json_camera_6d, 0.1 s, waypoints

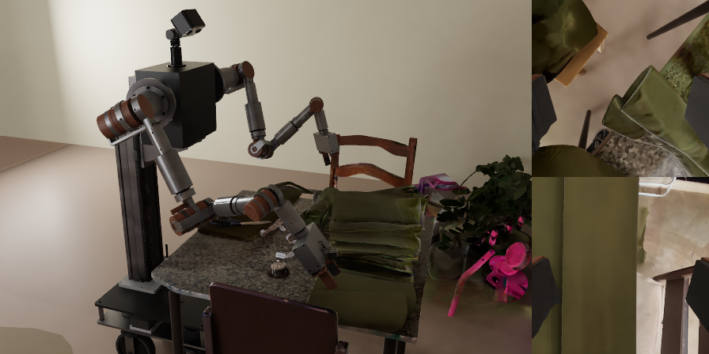R 184 276 1425, 58 81 11, -24 30 -92, 72. L 297 -61 2345, 26 93 25, 33 16 -93, 72. Camera 900, 0 -94 -34
{"right": {"position": [0.184, 0.276, 1.425], "rotation": [0.781, -0.506, -0.365, -0.239, 0.299, -0.924], "gripper": 0.072}, "left": {"position": [0.297, -0.061, 2.345], "rotation": [0.905, -0.329, 0.268, 0.333, 0.159, -0.929], "gripper": 0.072}}

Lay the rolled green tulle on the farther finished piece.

{"right": {"position": [0.206, 0.298, 1.445], "rotation": [0.775, -0.478, -0.412, -0.272, 0.337, -0.902], "gripper": 0.072}, "left": {"position": [0.297, -0.061, 2.344], "rotation": [0.905, -0.330, 0.268, 0.333, 0.158, -0.930], "gripper": 0.072}}
